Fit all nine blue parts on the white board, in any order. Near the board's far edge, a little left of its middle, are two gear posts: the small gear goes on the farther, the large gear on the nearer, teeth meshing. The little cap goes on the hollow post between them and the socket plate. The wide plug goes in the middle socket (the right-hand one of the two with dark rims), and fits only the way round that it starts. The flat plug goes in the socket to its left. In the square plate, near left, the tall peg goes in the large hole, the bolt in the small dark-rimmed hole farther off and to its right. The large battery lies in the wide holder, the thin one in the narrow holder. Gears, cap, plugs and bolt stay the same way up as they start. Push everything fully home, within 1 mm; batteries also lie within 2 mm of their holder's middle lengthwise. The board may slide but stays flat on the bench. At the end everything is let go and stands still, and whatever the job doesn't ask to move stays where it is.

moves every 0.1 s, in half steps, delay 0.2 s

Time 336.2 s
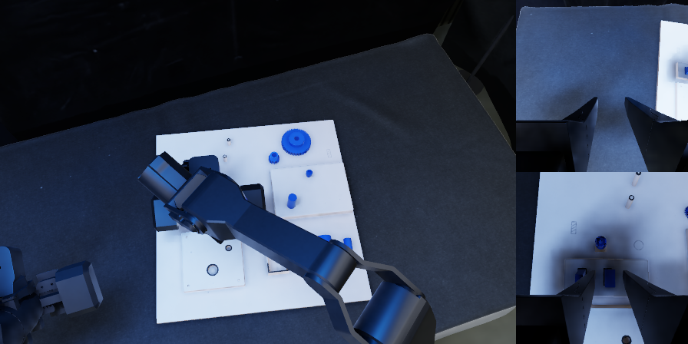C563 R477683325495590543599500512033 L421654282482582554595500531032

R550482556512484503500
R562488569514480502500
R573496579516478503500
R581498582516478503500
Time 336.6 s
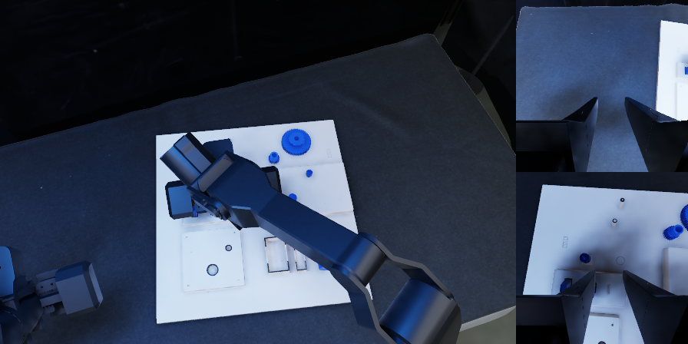C563 R486680334488587547597501522033 L421654282482582554595500531032

R574502577514478502500
R568506570514480502500
R548504551513484501500
R533504535508488501500
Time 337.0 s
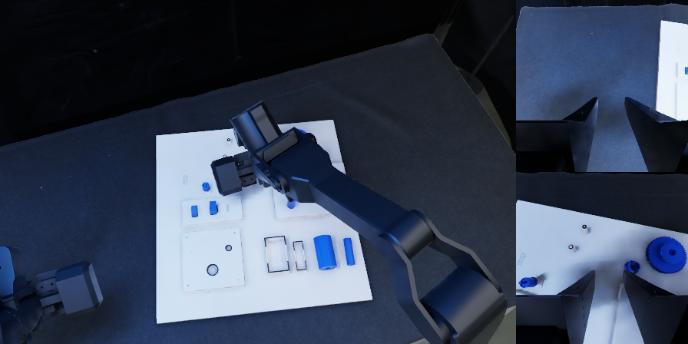C563 R501682349479583552593500537033 L421654282482582554595500531032

R512496518504494502500
R502494505
R497494501
R498492504
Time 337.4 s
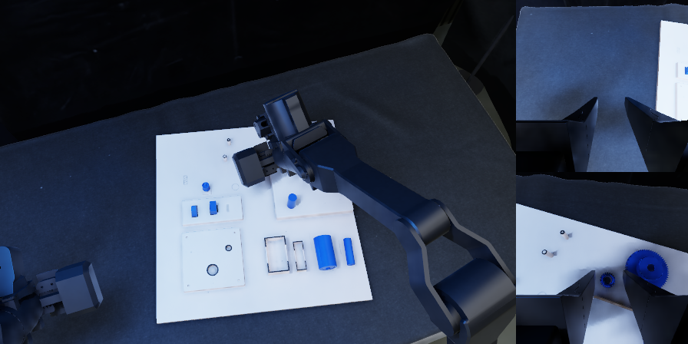C563 R505683353475581553591500542033 L421654282482582554595500531032

R501496503
R501496503
hold
R499496502
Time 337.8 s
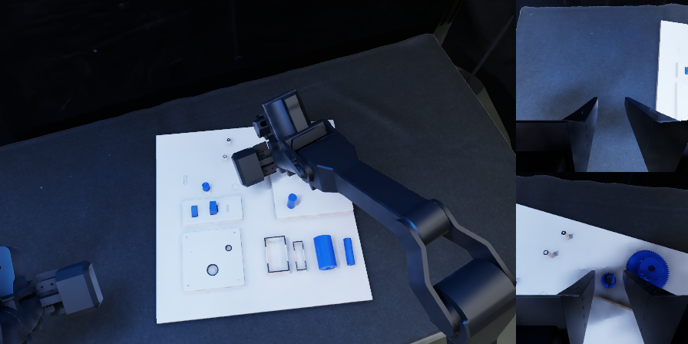C563 R505682353475581553591500542033 L421654282482582554595500531032

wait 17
R501506498
R500506500
R500512500
R500518500
